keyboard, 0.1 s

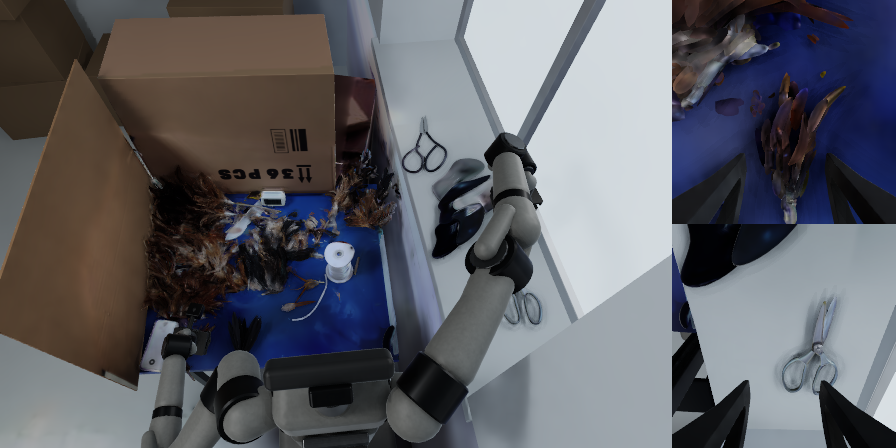R 410 867 562, 1 100 -9, 99 0 13, 43. L -439 1268 381, 6 94 34, 98 0 -18, 50. Camera 1282, -1 85 53, 100 1 0

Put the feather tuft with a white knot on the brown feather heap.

L> d1 r2 s2 x1
